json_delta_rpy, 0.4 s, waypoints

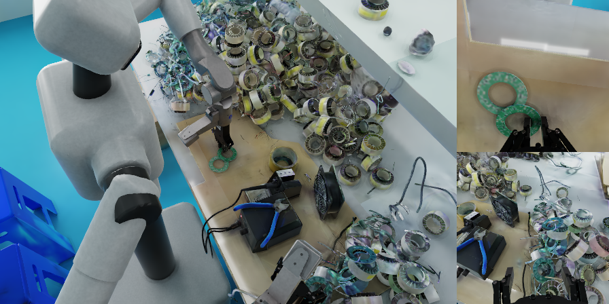R 263 -443 257, 76 30 -58, 37 -93 0, 70. L 317 95 10, 0 0 -100, -19 98 0, 15. Camera 18 -611 1018, 25 54 -80, 91 -41 0

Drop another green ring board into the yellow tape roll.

{"left": {"position": {"x": 5.7, "y": -4.3, "z": 25.1}, "rotation": {"roll": 0.4, "pitch": 0.3, "yaw": 0.0}, "grip": 0.13}}
